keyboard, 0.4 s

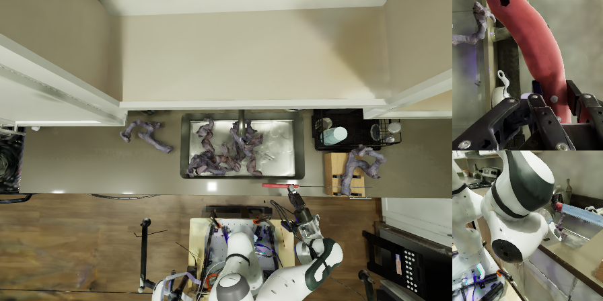R 248 965 -84, -38 3 92, 5 -100 5, 30. Camera 1150, -6 99 10, 100 6 0

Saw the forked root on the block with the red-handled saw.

> a18 r8 s1 k17 x30
